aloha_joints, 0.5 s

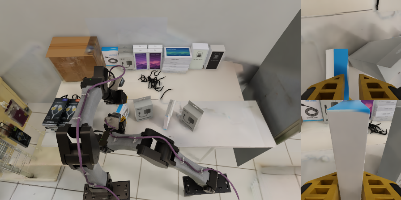R joints 68 142 107 -42 78 74, 331 162 91, 93 -32 -20, -32 -95 4, 16. L joints -3 101 88 -59 26 6, 386 140 170, 25 -45 -86, -28 -88 38, 12. Camera -85 29 895, 54 -3 -84, -7 -100 -1
[-0.051, 1.761, 1.535, -1.034, 0.449, 0.111, 0.13, 1.192, 2.470, 1.867, -0.730, 1.365, 1.288, 0.18]

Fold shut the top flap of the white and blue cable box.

[-0.051, 1.761, 1.513, -1.010, 0.443, 0.107, 0.12, 1.192, 2.470, 1.867, -0.731, 1.364, 1.288, 0.13]
